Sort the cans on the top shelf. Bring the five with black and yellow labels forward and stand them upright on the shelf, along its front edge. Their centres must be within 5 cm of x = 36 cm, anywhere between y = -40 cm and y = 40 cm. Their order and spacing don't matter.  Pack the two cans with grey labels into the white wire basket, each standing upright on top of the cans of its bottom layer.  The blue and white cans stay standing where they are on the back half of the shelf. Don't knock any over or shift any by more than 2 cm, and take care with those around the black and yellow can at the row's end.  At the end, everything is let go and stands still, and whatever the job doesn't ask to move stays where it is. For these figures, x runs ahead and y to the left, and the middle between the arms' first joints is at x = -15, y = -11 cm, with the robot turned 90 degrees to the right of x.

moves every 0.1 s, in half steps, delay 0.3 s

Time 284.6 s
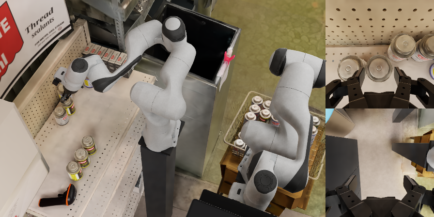C557 R578870372500600502539499592085e624785480 L381914539463591516539500592054e514842573

L496514501
L493524504
L490528504
L490520501
L493512501
L493512501
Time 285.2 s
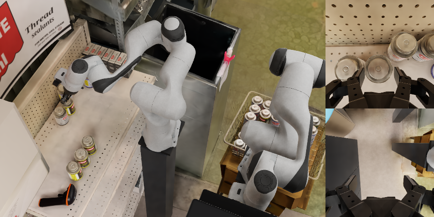C557 R578870372500600502539499592085e624785480 L380917539463592515539500592054e513843573

L493514501
L493516501
L493514501
L496506501
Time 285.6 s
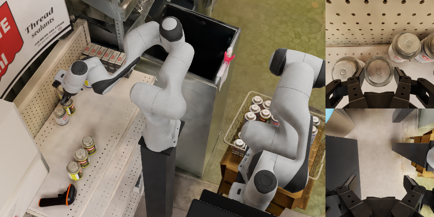C557 R578870372500600502539499592085e624785480 L379920540463592515539500592054e512844574

hold
hold
hold
L499500501500500500472
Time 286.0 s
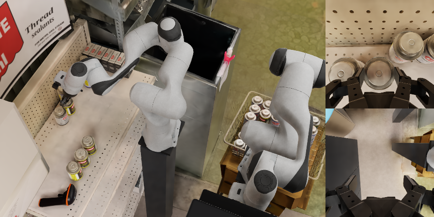C557 R578870372500600502539499592085e624785480 L379922540463592515539500592054e511845574

L499500501500500500472
L499500501500500500475
L500502500500498500485
L500502500500498500485
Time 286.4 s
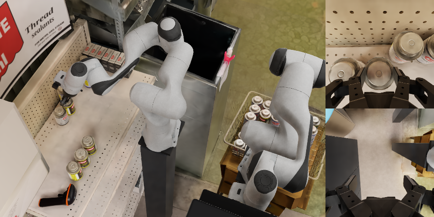C557 R578870372500600502539499592085e624785480 L378922540463592515539500592041e511845574

L500502500500500500485
L510486499
L521472496
L544464488500512500490
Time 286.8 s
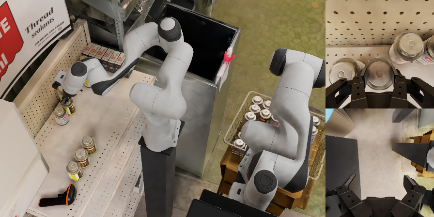C557 R578870372500600502539499592085e624785480 L378922540463591515538500592040e512845574

L558468482500524500490
L560482472503532500490
L551484466503534500490e510464487
L544486462503536500490
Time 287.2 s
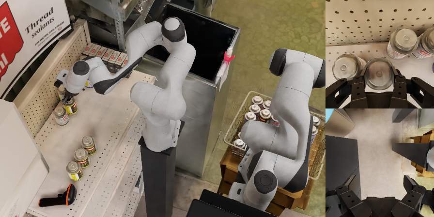C557 R578870372500600502539499592085e624785480 L386917538464592518547501589040e515842573

L543486458500538500490
L540488455500538500490
L536490454503536500490
L533490451503536500490
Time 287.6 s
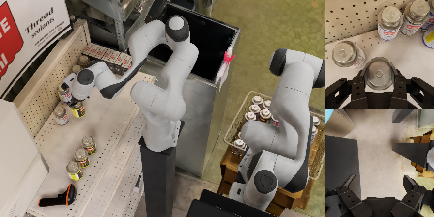C557 R578870372500600502539499592085e624785480 L395916530470592527568501573040e516837571

L531492449503536500490
L531492449501536499490
L533492451501538499490
L531492449501538499490
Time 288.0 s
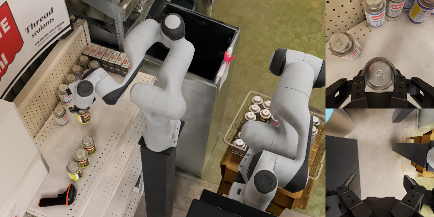C557 R578870372500600502539499592085e624785480 L403915520478592534585501552040e509833571

L530494451503536500490
L533498451503536500490
L536498454501536499490
L521498473501522499490
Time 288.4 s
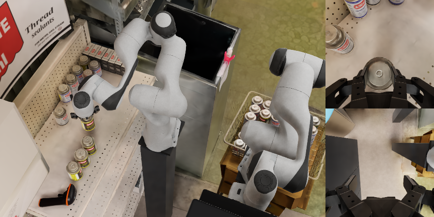C557 R578870372500600502539499592085e624785480 L409914510489592538596500527040e496828571

L516502482501516499490
L518508485501516501490
L526512478501516499490
L514506483501510501490
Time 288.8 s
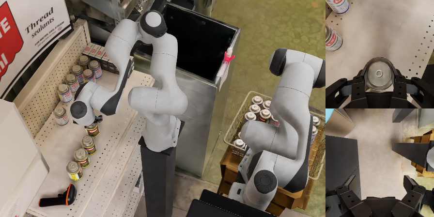C557 R578870372500600502539499592085e624785480 L414915503496592540600500508040e486825569

L507508493
L504510499
L506514497
L506512494
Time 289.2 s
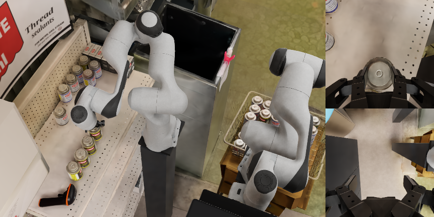C557 R578870372500600502539499592085e624785480 L418917500500592540600500500040e483824568

L503508497
L501508499
L500510500
L500510500
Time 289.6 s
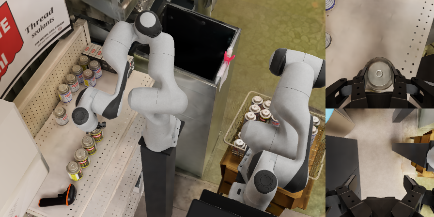C557 R578870372500600502539499592085e624785480 L419920499500592540600500500040e482824568

hold
hold
hold
hold
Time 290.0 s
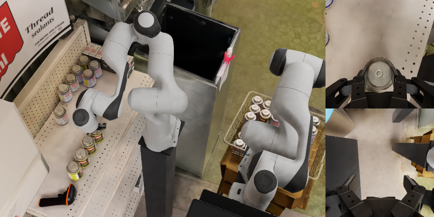C557 R578870372500600502539499592085e624785480 L419922499500592540600500500040e481824568

L500498500501500499514
L500498500501500499513
L500498500500500500513
L501498501500500500506
L503470500500498500500
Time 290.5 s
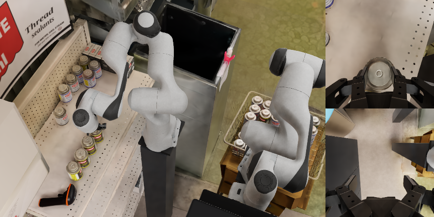C557 R578870372500600502539499592085e624785480 L419922499500591541600500500048e481824568

L501438499500494500500
L484438510500480500500
L470466524499468499500
L459494529499462499500
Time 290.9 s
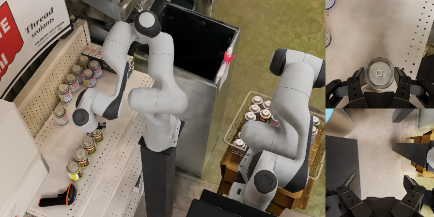C557 R578870372500600502539499592085e624785480 L418916498498591541600501502054e483824568

L455500525499462501500
L452504525500462500500
L452506525500462500500
L452506528499462501500
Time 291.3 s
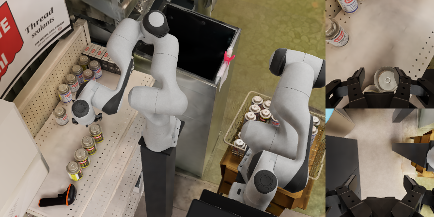C557 R578870372500600502539499592085e624785480 L411911503489591539596500528054e490826570

L452506528499462501500
L453506529497462500500
L452504528499462499500
L450504527500462500500
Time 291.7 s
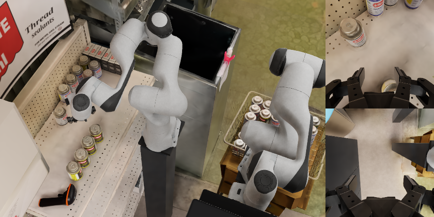C557 R578870372500600502539499592085e624785480 L401912509478591535585500553054e495830572

L452506525500462500500
L452506525499462501500
L452506528499462501500
L455506528499464501500
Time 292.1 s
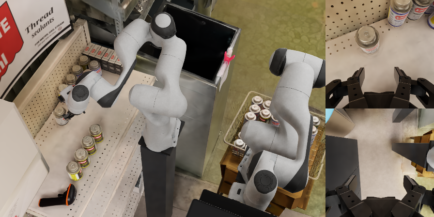C557 R578870372500600502539499592085e624785480 L391912514470591527566499575054e501834573

L460506522499468499500
L469504514499478499500
L474504511500488500500
L479504507
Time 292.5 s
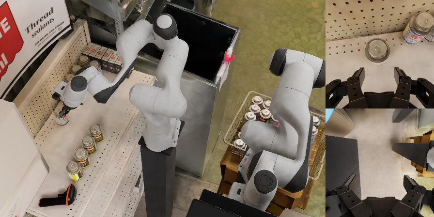C557 R578870372500600502539499592085e624785480 L383913519464591518545500589054e503838574

L479504510
L483502508500498500500
L484502507
L486502506499496501500
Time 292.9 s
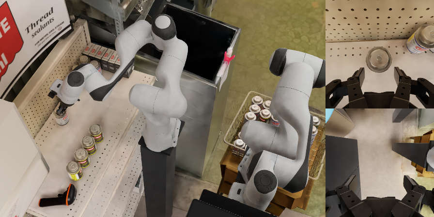C557 R578870372500600502539499592085e624785480 L378913522463591517540500591054e502840575

L486504506
L487504507
L493504504
L494502500
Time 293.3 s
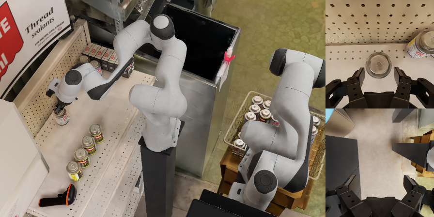C557 R578870372500600502539499592085e624785480 L376914523462591516539500592054e500840575

hold
hold
hold
L494514500
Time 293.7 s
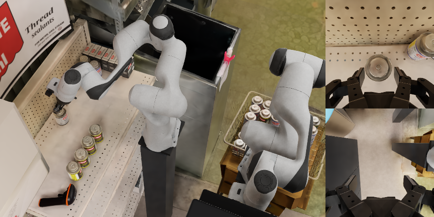C557 R578870372500600502539499592085e624785480 L375914524463591516539500592054e499841575

L490524501
L487528501
L490520501
L493512501
L496512501
L493514501
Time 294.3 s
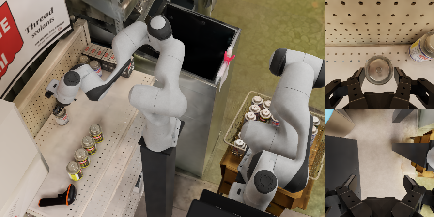C557 R578870372500600502539499592085e624785480 L373918524463591515538500592054e498842575

L493514501
L493512501
L496506501
hold
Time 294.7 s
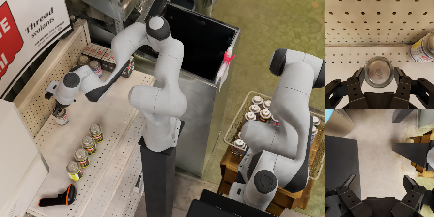C557 R578870372500600502539499592085e624785480 L372921524463591515538500592054e497843576

hold
hold
L500500500500500500472
L500502500500500500472
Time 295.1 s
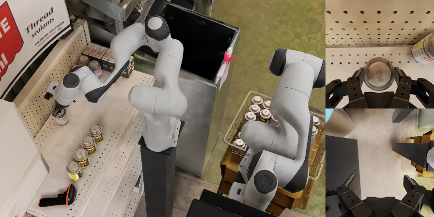C557 R578870372500600502539499592085e624785480 L372922524462591515538500592054e496844576

L500502500500500500475
L500502500500500500485
L500502500500500500485
L500502500500500500485
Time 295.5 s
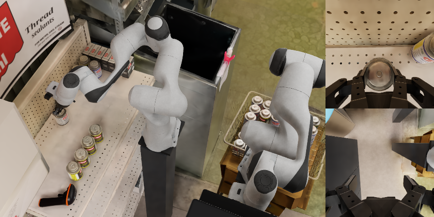C557 R578870372500600502539499592085e624785480 L372922524462591515538500592040e496843576

L500482500
L500462500
L500422500
L501398501
L507384501
L508382500501502499490
L518390502500506497490
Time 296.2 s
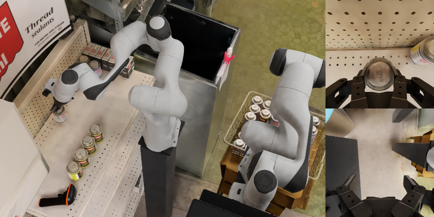C557 R578870372500600502539499592085e624785480 L371910524462591515539501592041e498841575

L527400504501508499490
L545428509501508499490
L556448514500508500490
L568464517500508500490
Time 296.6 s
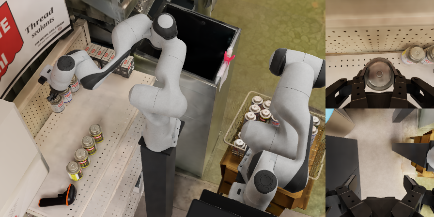C557 R578870372500600502539499592085e624785480 L374889525463592517542501591041e503835573

L565464517500506500490
L568466517501506499490
L565466517500506500490
L566468519501506501490
